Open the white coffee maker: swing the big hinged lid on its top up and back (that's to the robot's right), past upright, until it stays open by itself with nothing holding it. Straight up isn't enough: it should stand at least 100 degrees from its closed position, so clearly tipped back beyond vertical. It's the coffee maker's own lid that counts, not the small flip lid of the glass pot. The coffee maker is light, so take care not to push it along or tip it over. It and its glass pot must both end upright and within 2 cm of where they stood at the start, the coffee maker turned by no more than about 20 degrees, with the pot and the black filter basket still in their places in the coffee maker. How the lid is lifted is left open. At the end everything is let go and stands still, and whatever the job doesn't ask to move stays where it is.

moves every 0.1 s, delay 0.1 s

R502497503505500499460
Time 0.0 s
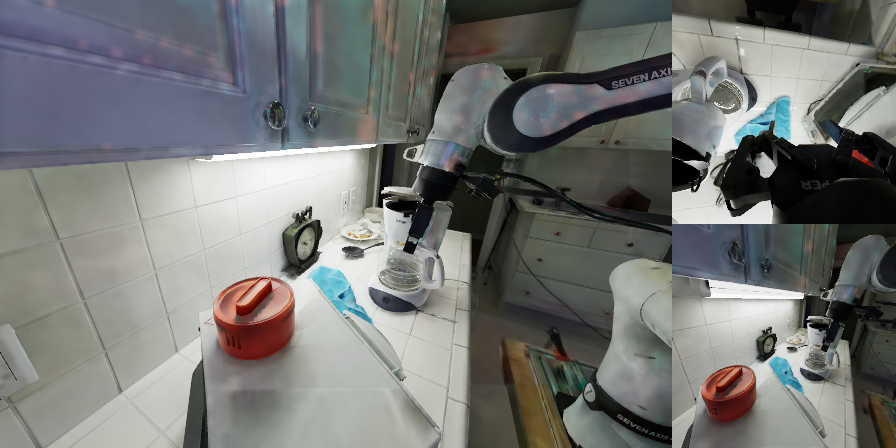C520 R539560368477597498463489408088e664486320

R505495507509499498460
R509490512517498497460
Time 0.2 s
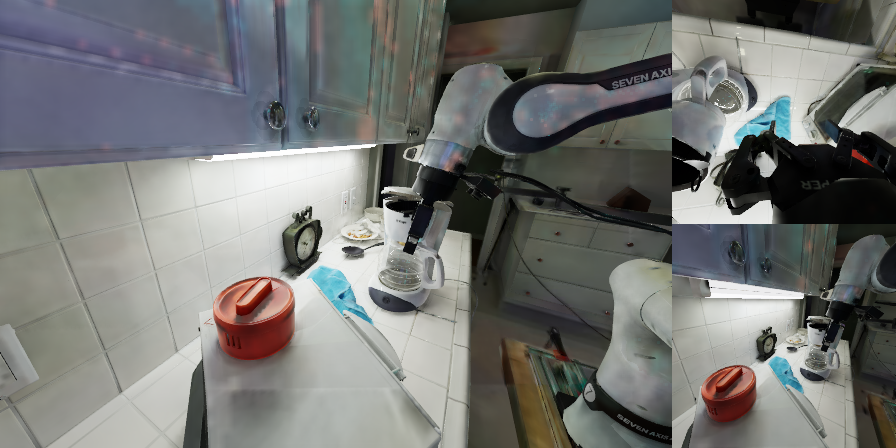C520 R539560368477597499464491407080e664486320

R512486516522499497471
R514482518526499497481
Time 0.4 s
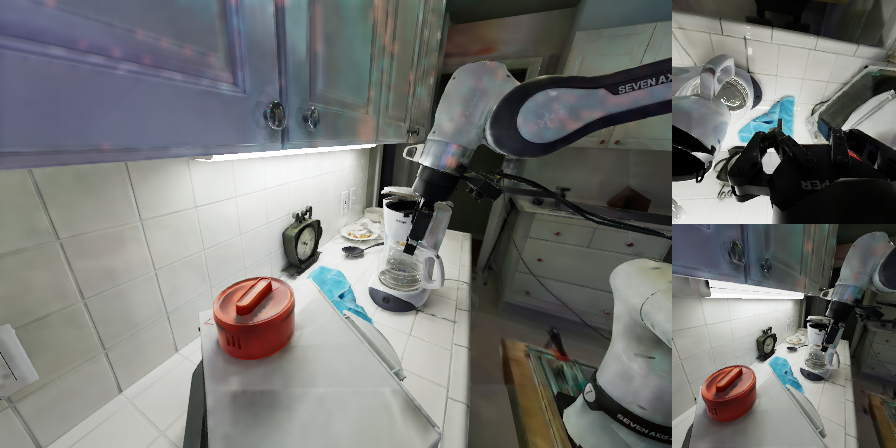C520 R540559370480598506465498406060e664486319

R516481519527499497491
R517482520527499497500
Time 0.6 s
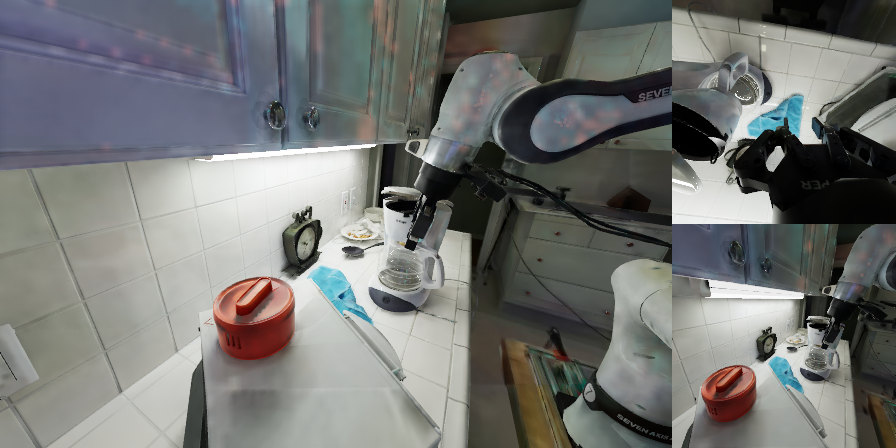C520 R541557372482597518467511406046e665487316

R518483521528499497500
R518483521528499497500
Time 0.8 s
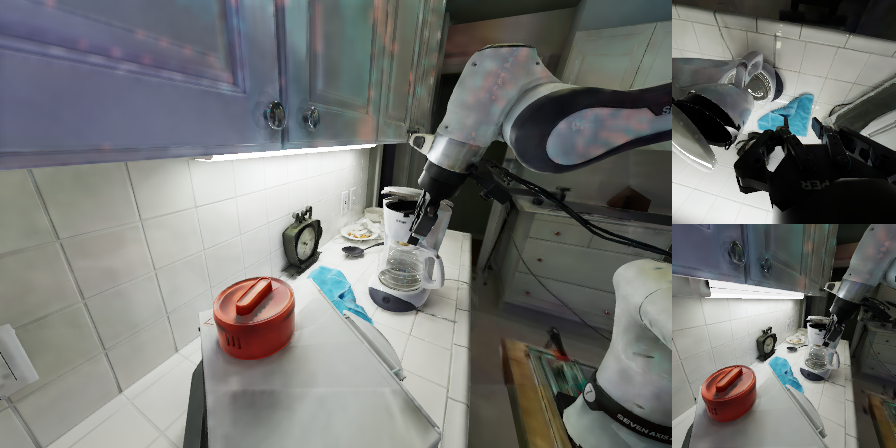C520 R543554375484594530468524408046e667488313

R518483521528498497500
R518483520528498497500
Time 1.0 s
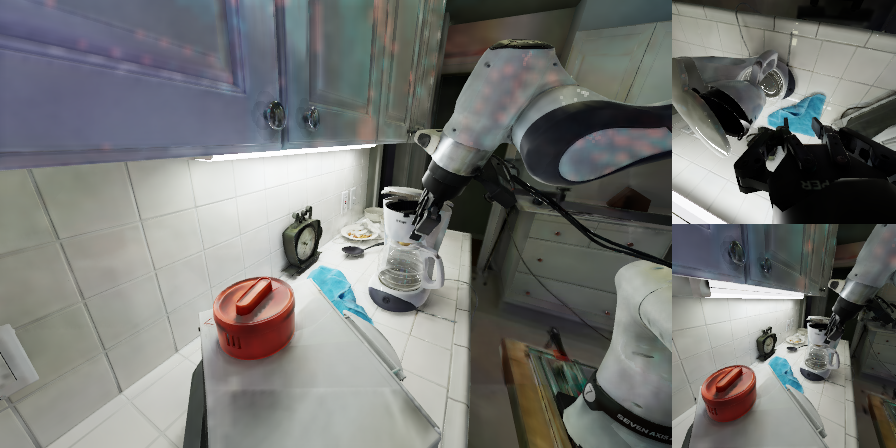C520 R545552378486589542470537412046e668489310

R518483520528498497500
R518482520528498497500
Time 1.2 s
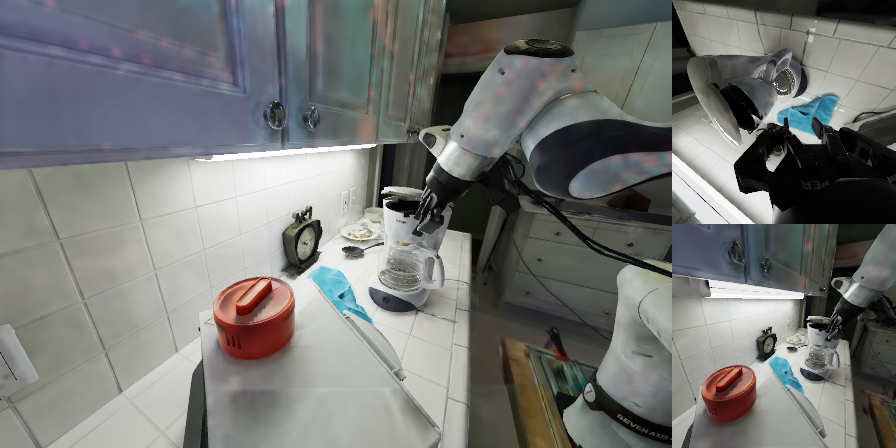C520 R546550380487585551472546416046e669490308

R518482520528498497500
R519481520528498497500
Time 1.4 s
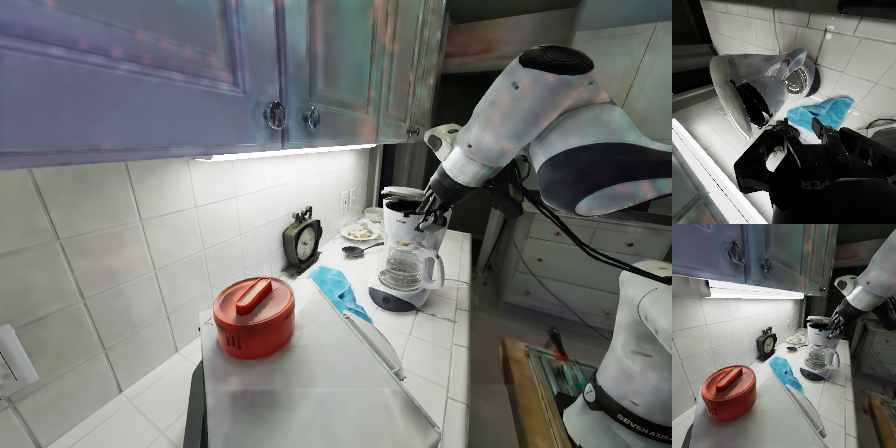C520 R549547383488576564475561424046e671492303

R519481520528498497500
R519481519528498497500
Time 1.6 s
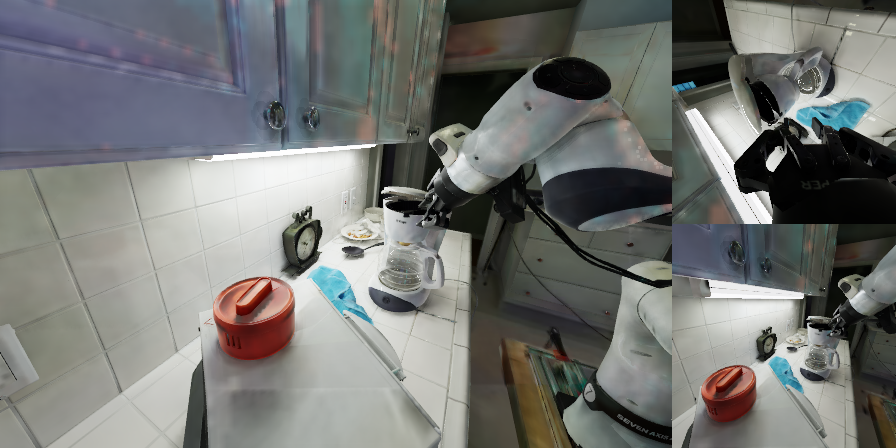C520 R551545386489567574478571433046e672493300

R518481519528497497500
R518480518528497497500
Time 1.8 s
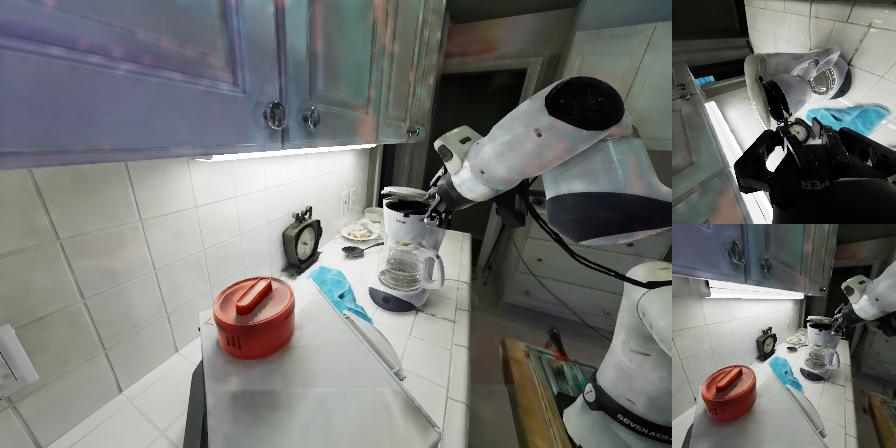C520 R553543389490557582481580443046e672495296

R518480518528497496500
R517481515525498497500
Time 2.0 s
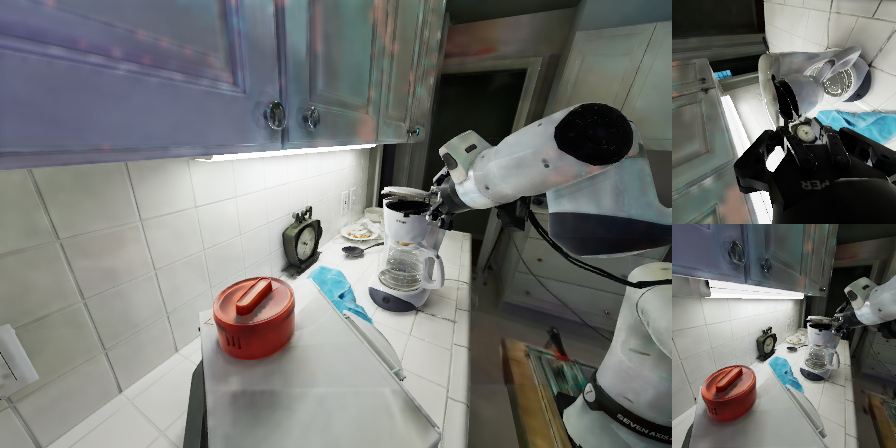C520 R555540392490545589483587454046e673497292

R516483513522498497500
R513486510517498498500
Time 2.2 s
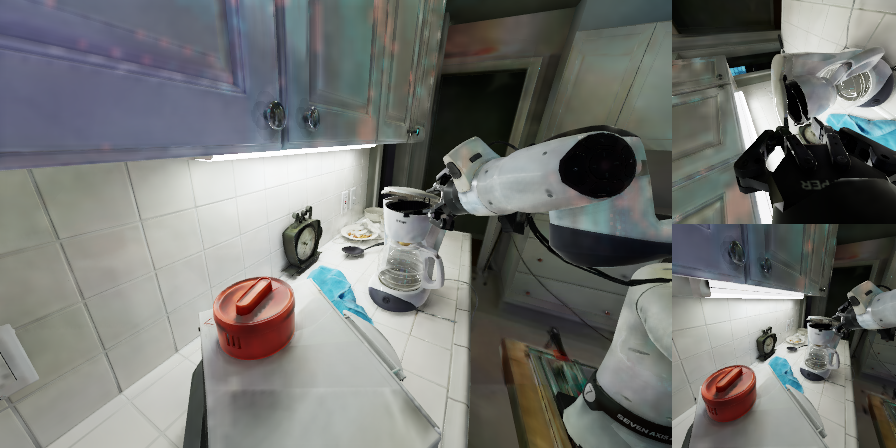C520 R557538394490535593486592464046e673499288

R510488507513498499500
R507491504509499500500
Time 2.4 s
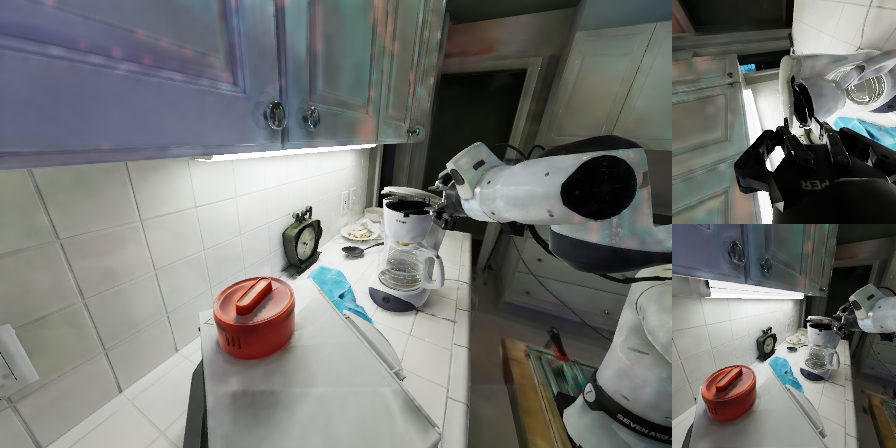C520 R558537396489528595488595471046e673501285

R504493502506499501500
R502494500504499501500
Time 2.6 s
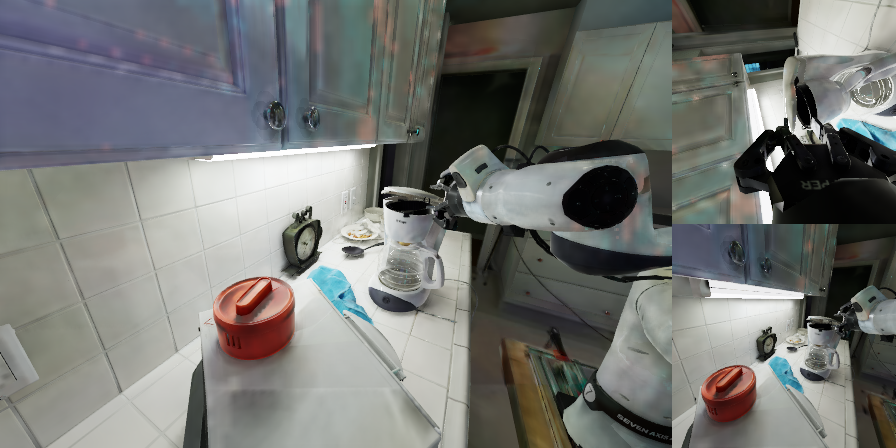C520 R559536396489525596489596474046e673502284

R501494500503499501500
R501495501503499501500
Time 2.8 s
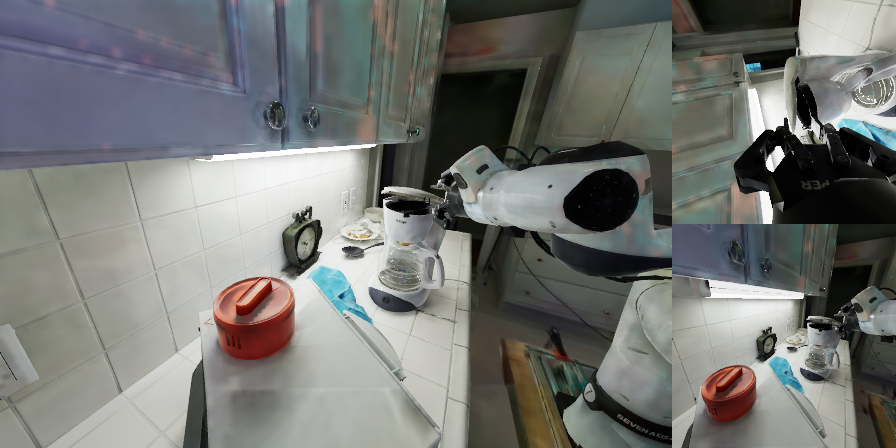C520 R559536396489524596489596475046e673502284

R502496501
R502498501
